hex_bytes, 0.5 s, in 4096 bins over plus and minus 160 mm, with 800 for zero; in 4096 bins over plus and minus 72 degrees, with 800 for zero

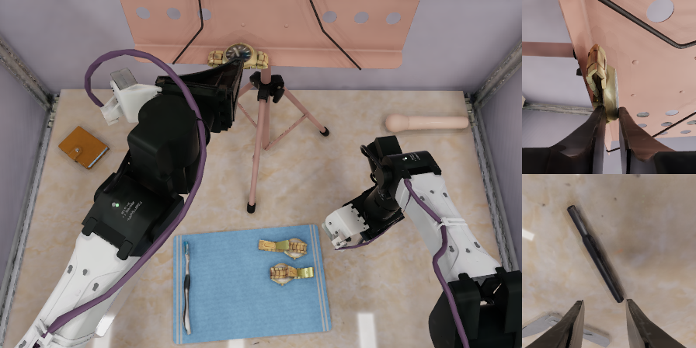R 243 850 251, -14 98 -10, -52 1 86, 35. L -44 463 352, 14 15 98, 3 -99 14, 11. Camera 929, 0 92 38, 100 1 0

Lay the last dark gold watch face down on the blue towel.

8008008008008008009C77D75AF4818357EAB2AFFF
